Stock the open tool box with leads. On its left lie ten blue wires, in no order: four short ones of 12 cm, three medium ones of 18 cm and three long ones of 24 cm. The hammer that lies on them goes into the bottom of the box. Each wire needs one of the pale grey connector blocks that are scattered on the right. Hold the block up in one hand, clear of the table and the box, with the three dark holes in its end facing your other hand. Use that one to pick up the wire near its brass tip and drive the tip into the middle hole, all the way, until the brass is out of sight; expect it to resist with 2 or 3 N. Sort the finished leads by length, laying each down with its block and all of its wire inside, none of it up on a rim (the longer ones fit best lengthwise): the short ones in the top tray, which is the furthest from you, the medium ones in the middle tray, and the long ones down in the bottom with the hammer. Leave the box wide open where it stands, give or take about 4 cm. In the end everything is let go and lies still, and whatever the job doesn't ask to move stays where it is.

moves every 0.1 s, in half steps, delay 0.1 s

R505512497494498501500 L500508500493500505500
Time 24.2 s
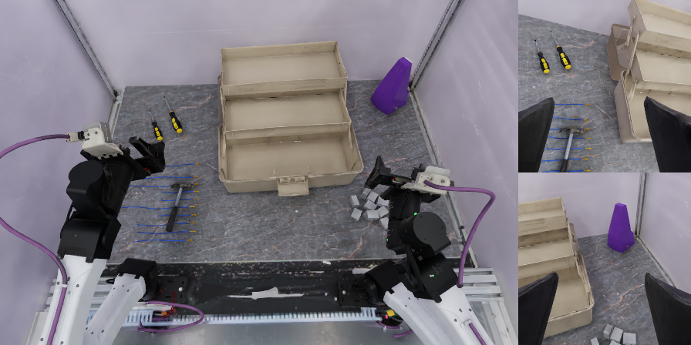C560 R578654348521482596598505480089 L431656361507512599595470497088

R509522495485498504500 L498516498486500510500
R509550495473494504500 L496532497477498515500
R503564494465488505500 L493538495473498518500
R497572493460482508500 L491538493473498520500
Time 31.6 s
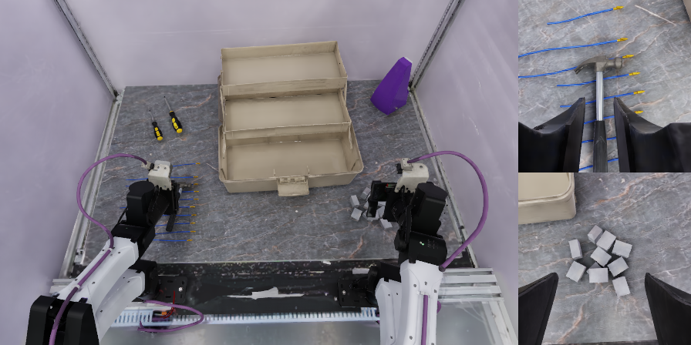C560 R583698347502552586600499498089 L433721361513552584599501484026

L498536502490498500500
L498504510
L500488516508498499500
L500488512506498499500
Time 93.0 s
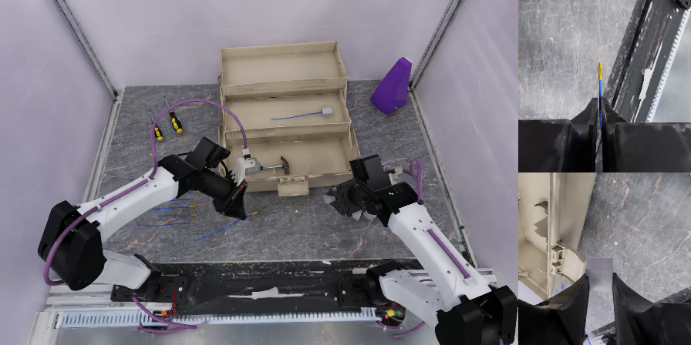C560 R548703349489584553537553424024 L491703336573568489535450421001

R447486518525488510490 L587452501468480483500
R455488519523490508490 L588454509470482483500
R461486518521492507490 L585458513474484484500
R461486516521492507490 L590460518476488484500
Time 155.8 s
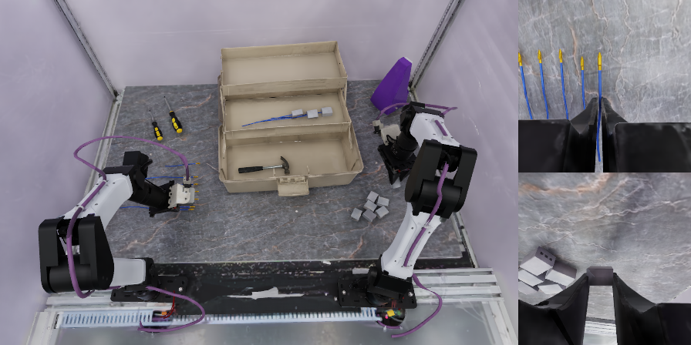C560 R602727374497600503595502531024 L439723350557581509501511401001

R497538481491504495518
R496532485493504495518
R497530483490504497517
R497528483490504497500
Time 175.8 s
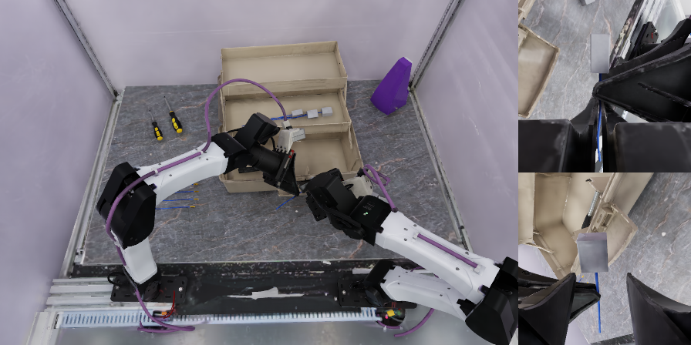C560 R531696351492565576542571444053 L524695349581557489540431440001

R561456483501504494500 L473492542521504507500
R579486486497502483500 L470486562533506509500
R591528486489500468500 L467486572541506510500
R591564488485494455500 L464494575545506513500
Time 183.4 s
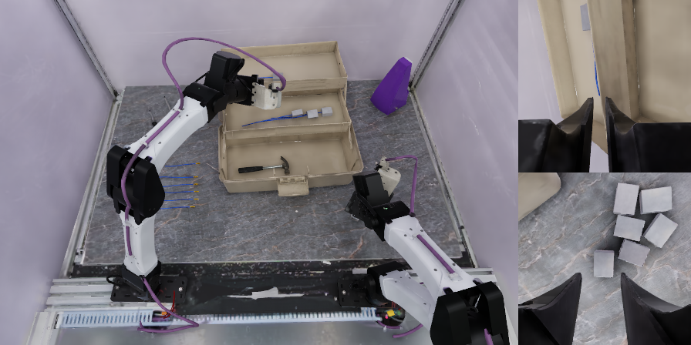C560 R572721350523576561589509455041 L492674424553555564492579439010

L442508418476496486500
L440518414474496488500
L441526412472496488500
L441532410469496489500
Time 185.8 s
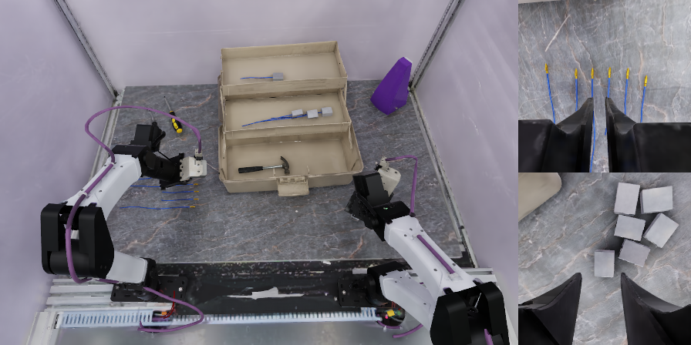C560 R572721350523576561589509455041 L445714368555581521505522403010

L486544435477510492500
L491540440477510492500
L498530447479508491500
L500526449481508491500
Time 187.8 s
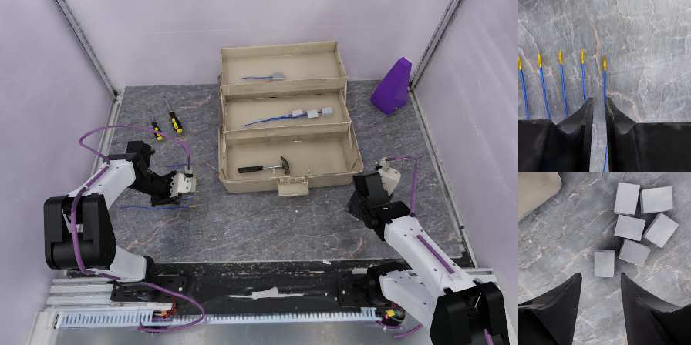C560 R572721350523576561589509455041 L439724357558581507500509400010

hold
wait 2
R500510500496500499500 L498508502498498502500
R500518498494500499500 L498518502496500501500
R498526498490502498500 L498534502492500501500
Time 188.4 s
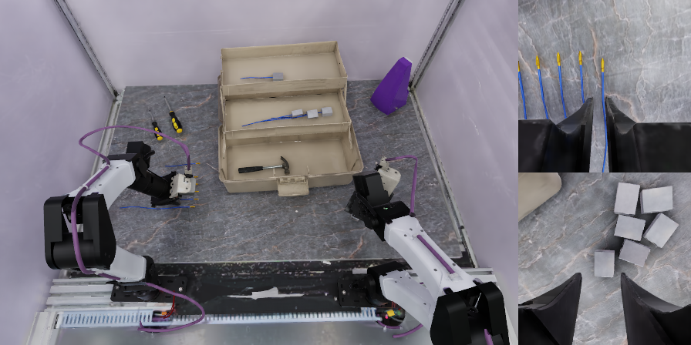C560 R572721350523576561589509455041 L439724356558581506499508400010

R498534498488502496500 L497544504490498500500
R498538498486502496500 L499542508494498501500
R500536498488504496500 L498534512498500502500
R500526498492502497500 L498518516
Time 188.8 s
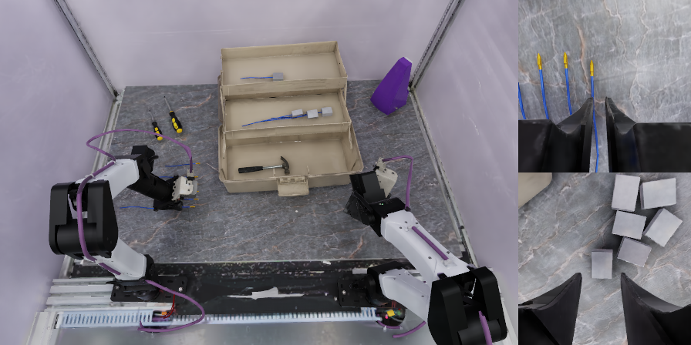C560 R572725349524579556589506454041 L439731355559581499499500400010

R500516498 L498508516
R502510498 L498502514506500503500
R502508498 L498500512506500503500
R503510496 L498500512
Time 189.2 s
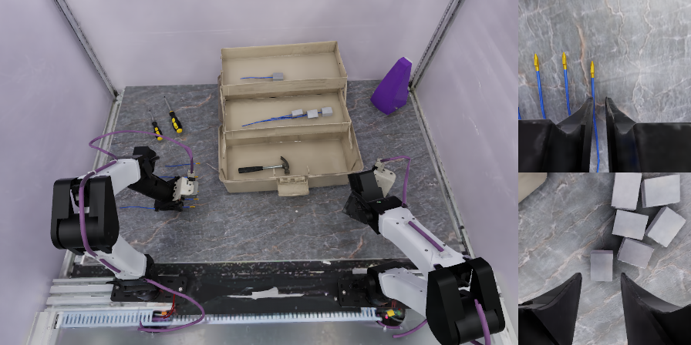C560 R572727350524580555588505453041 L439732355559581499499499400010

R503508496 L498500510
R503510496 L499504508
R502510500496500497500 L497506504500498502500
R502518500492502497500 L498510502
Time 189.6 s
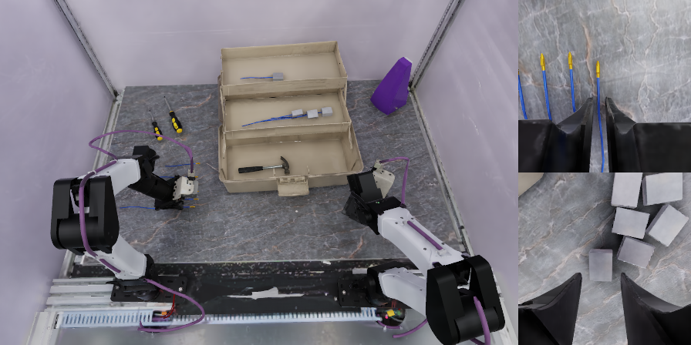C560 R572728349524581554589504454041 L439732356559581501499501400010

R504526503491502495500 L496512499
R504524503493502495500 L498514498494500501500
R503518507495502495500 L499514496494500501500
R503508507 L499512496494500501500
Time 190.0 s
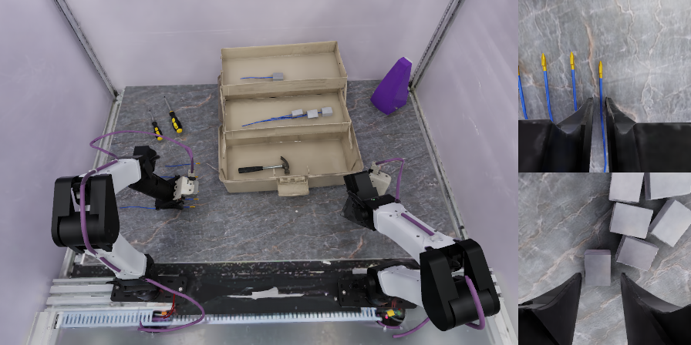C560 R572733348526584549589500454041 L439734357559581500499501400010

R503504505 L498510500
R503498505502500498460 L498510500496500501490
R503496505502500498460 L498510500496500501490
R504498503500500498474 L498510500498500502495
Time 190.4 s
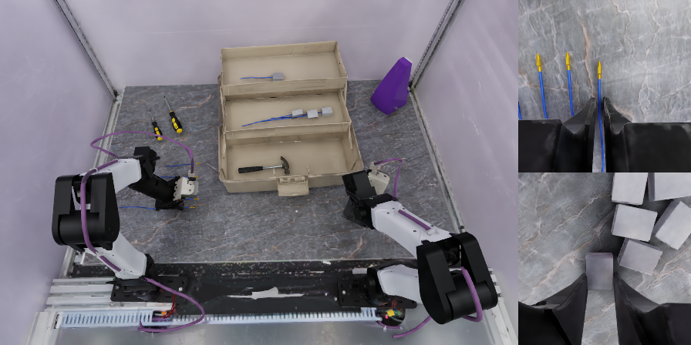C560 R572734349526584548588499453025 L439734356559581499500499400003

R504498501500500498478 L497510504
R504498501500500498478 L497510504
R504498501500500498478 L497510504
R504498501 L497510504
L497510504
R502488500504500501490 L497498504502500502500
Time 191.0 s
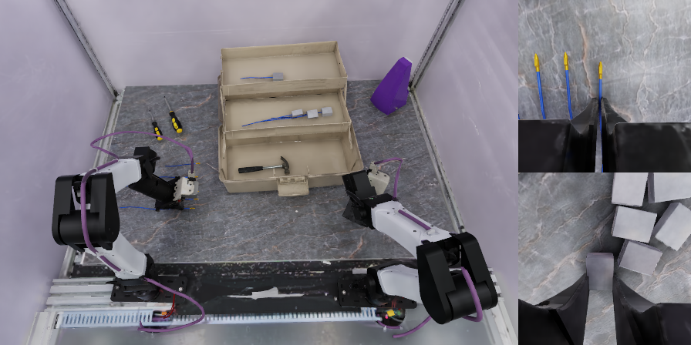C560 R572734349526583548588499453024 L439734356559581499500499400001

R502476500508500501490 L497486504504500503500
R502450498516500504490 L497458504512500504500
R503430496521500505490 L497432504520500503500
R503438492517500505490 L497428504520500503500
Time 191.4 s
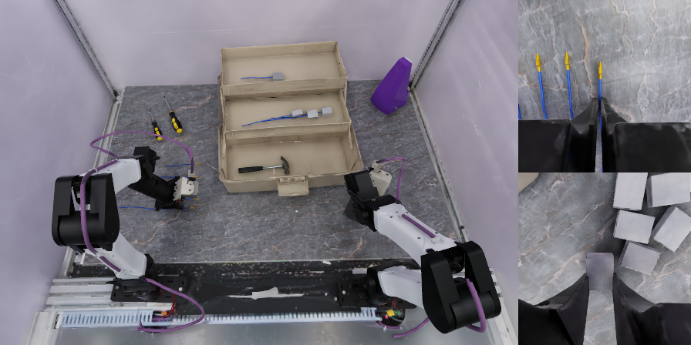C560 R572729350525581554588504453024 L439732356559581501500501400001

R502456490512500504490 L496440497514498502500
R504482488 L499468492
R503492490 L499484494
R501494494 L499486496
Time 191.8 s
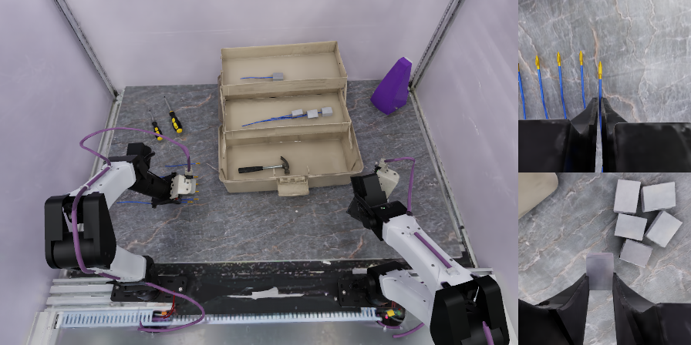C560 R572723350524576560588509454024 L439725357558581507500509400001

R499494496 L498486500
R498492500 L498486500
R500492500 L498486500
R500492502 L498486502
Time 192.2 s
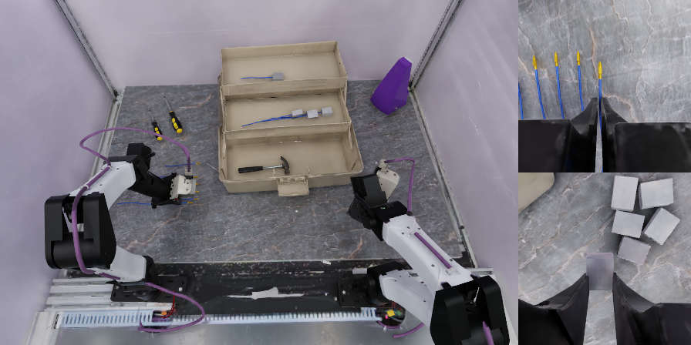C560 R572723349524577559588508454024 L439725356558581507500508400001

R497490504 L497488506
R497490506 L499492506
R495490505 L497496506
R495492505
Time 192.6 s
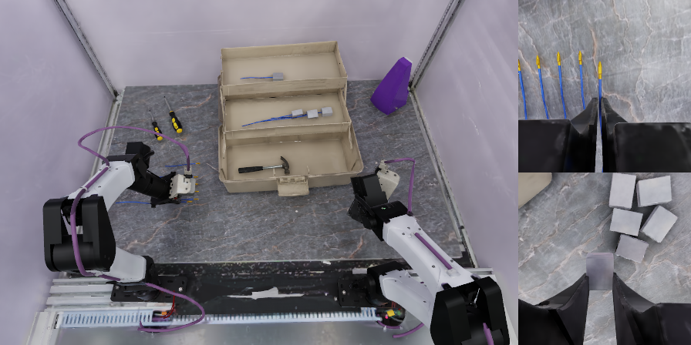C560 R572723349524577559588508454024 L439723356558581507500509400001

R497496504
hold
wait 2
R487490504506502503490 L527488496494496497500
R477480505509506507490 L556476490487490492500
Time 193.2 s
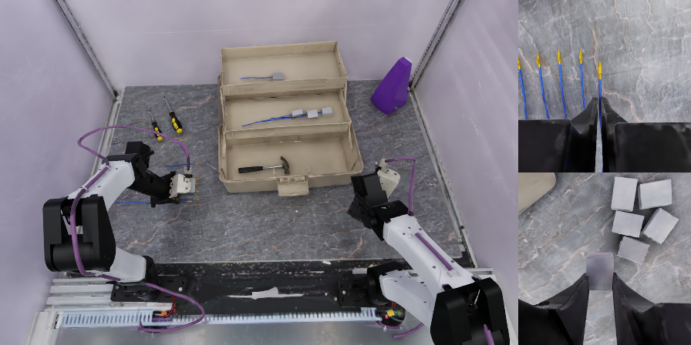C560 R572722349524577559588508454024 L439723356558581507500509400001

R473472506513508508490 L571466489483486489500
R467468505516514513490 L581462484480482487500
R467468501520518513490 L583460484476476484500
R468470499520520515490 L584462483474474482500
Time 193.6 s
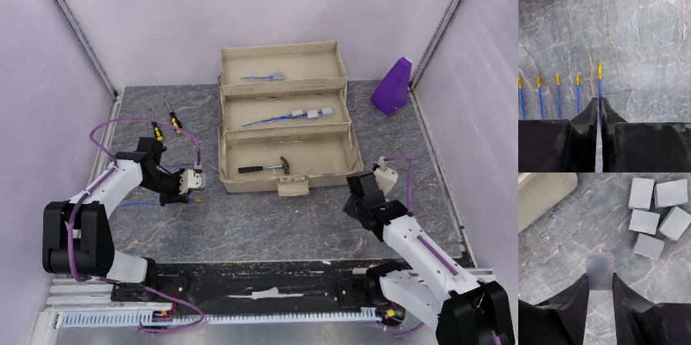C560 R567718350520574564587516454024 L448719355559581505505502400001

R468468499520524517490 L590460479471472479500
R467466503519526519490 L592458480469472477500
R467466503519526519490 L594456482471474477500
R465470503517526521490 L597456485471474477500
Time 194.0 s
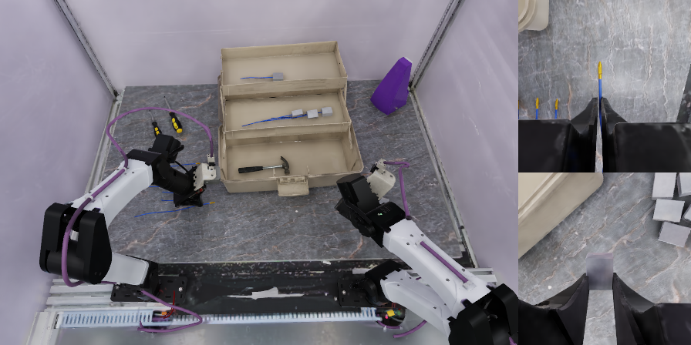C560 R560713350517570569582528451024 L459715350562578500515487402001

R465472503517526521490 L600456483469474479500
R467472505515526521490 L595458484471474479500
R465472507515526521490 L597458485469474479500
R465474507513526522490 L597460485465474480500
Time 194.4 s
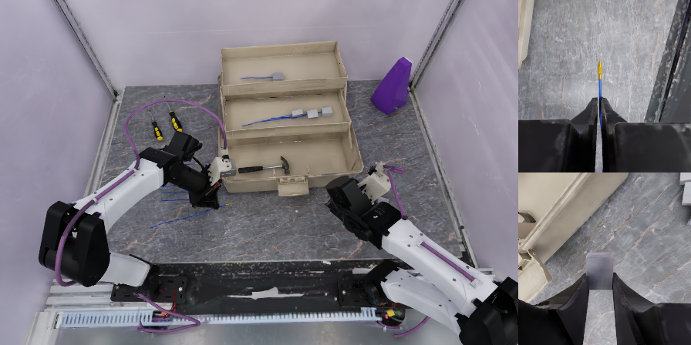C560 R553708350514566574575542448024 L472710346567574496525472407001

R467478507511524520490 L595464486467478481500
R467476507511522522490 L597462487467478481500
R464476509509522524490 L597464485466478483500
R465476507509520524490 L597462487466480483500
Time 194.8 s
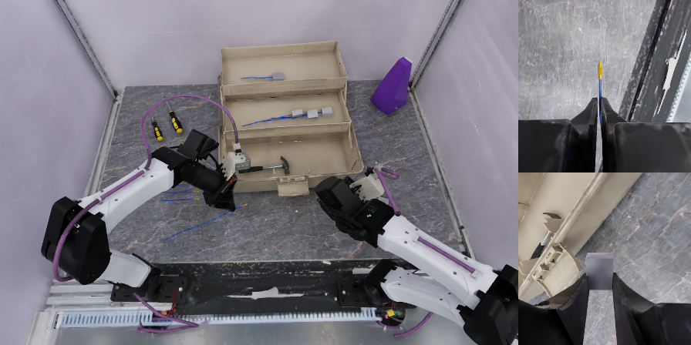C560 R545704351511564576565553445024 L483705342571570492533457416001

R462476508509520524490 L603458488467480481500
R463478506507520521490 L603458489467480481500
R467480507507518521490 L599460489468482483500
R472484508505516517490 L604462498470484483500
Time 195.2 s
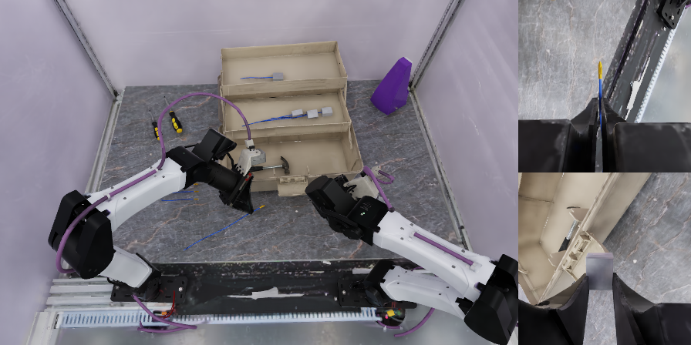C560 R538699351507563577554563444024 L496700339574566488539443428001

R483488505506516515490 L600466507474484484500
R487490506504514511490 L595472513480486485500
R493494505503510507490 L573480511486490488500
R499500504504508503490 L562484518494494489500
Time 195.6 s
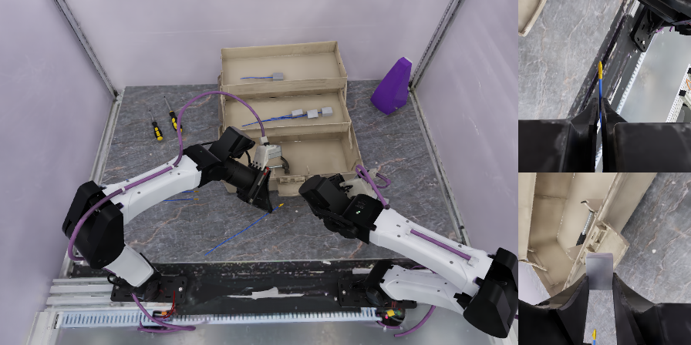C560 R534696352505562578545568443024 L508697338577562486543433440001

R504504503502508498490 L553488526500496490500
R504504503502506498490 L548494530503498490500
R504504503502506498490 L544498527505500493500
R504504503 L539500522505502493500
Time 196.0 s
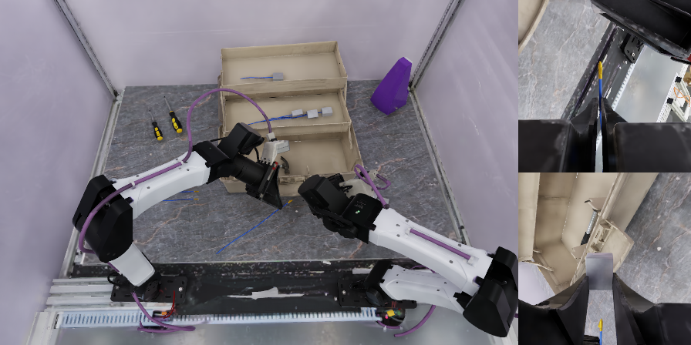C560 R533696352505562578542570442024 L513695340578560486544430444001

R502506500 L537498522505502493500
R502504500 L531500521507502493500
L530500519507502493500
L528502518507502493500
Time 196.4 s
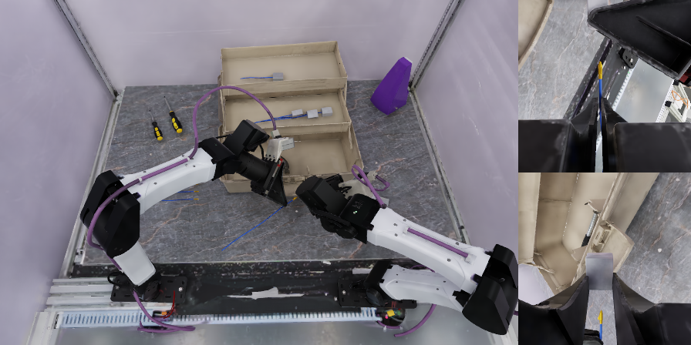C560 R533696352506561579542570442024 L516695342579560486544429444001

L526500518505502495500
L522502517505502495500
L518500515505502495500
L512502512505502495500
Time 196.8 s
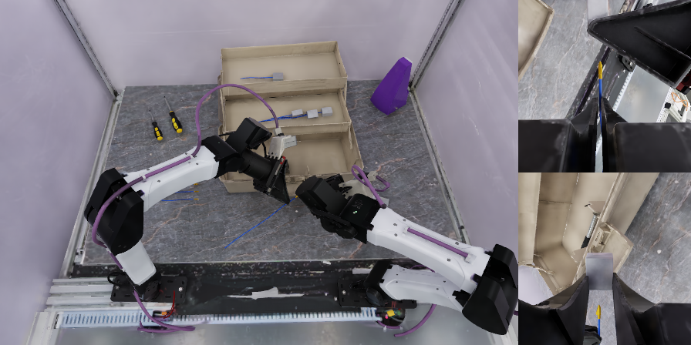C560 R534696353507561579542570442024 L518695343579560486543429444001

L513504510505502495500
L513504510505502495500
L513504510505502495500
L513504510505502495500
L513502510505502495500
L511500510505502495500
L507496505505502495500
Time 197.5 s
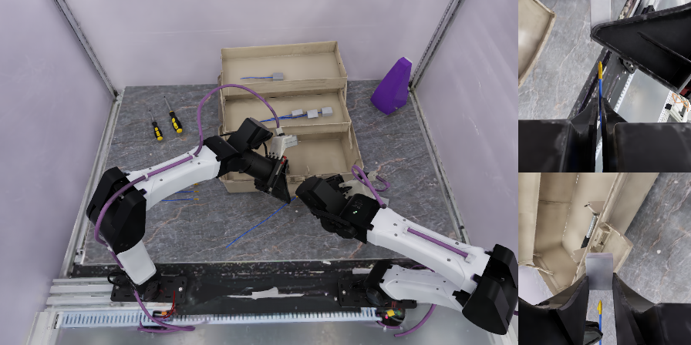C560 R534696352507561579542570442024 L519696344579560486543429444001

L506494503
L502496500
hold
hold
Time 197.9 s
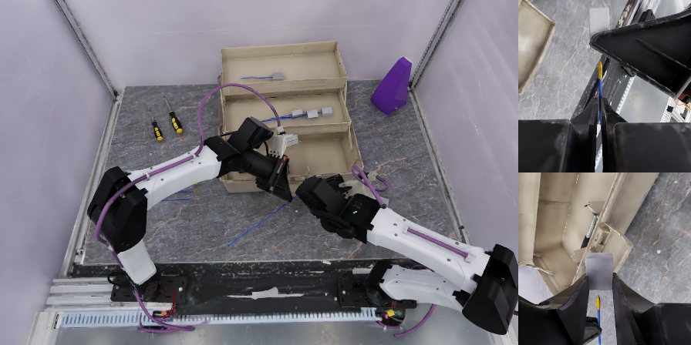C560 R534696352507561579542570442024 L520695345580558487542430442001

L499500496
L499500496
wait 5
L500504500
L504506503
L507506505
L511506508
L511506508
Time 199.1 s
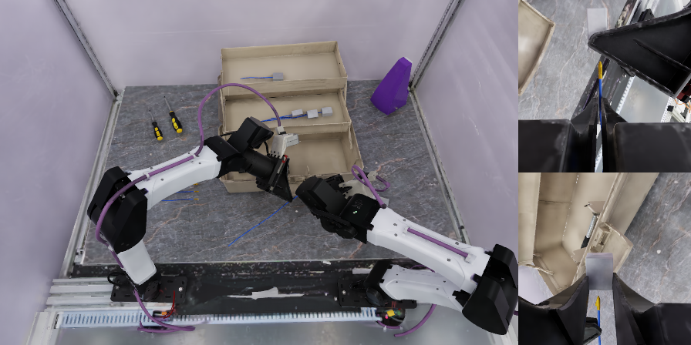C560 R534696352507561579542570442024 L520695345580558487541430442001

L509504505
L508500503
L508498503
L508498503
L508498503
L506500503
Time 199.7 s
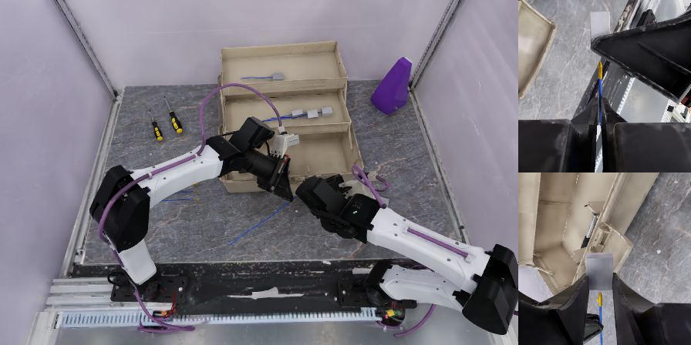C560 R534696352507561579542570442024 L520696345580558486541430442001

L504502503
L502504502
hold
hold
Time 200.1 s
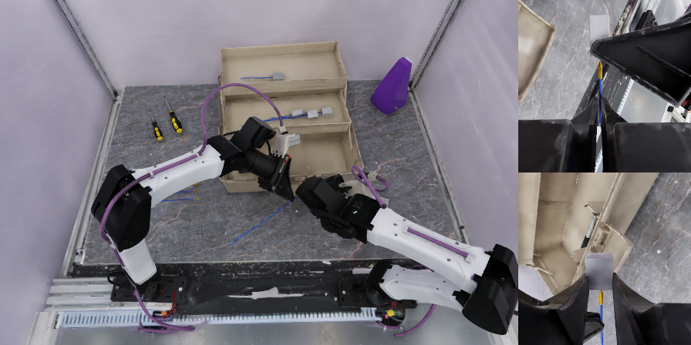C560 R534696352507561579542570442024 L521696346580558486541430442001

hold
hold
L502498502
L504498503
L504498503
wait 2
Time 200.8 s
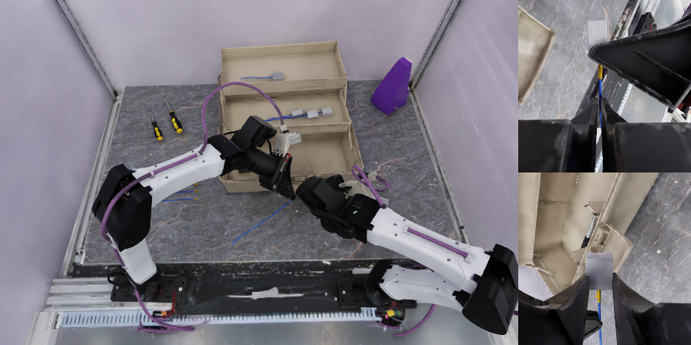C560 R534696352507561579542570442024 L522695346581558487541430442001

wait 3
R496500497
R493500495500498502490
R491500495500496502490
R489500492
R489500492 L502502502
R491500495 L505502505
R495500495 L509500507
